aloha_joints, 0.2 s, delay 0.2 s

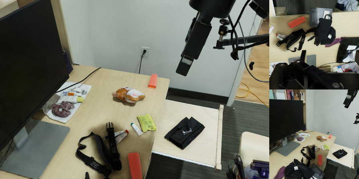R joints 2 -49 -12 -143 5 107 -13, 349 -30 502, 21 23 -95, -11 97 21, 88. Camera 284 386 779, 29 -71 -64, -92 -38 0
[0.031, -0.858, -0.218, -2.501, 0.093, 1.860, -0.221, 1.00]

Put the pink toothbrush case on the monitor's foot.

[-0.033, -0.842, -0.130, -2.712, 0.084, 2.125, -0.026, 0.90]
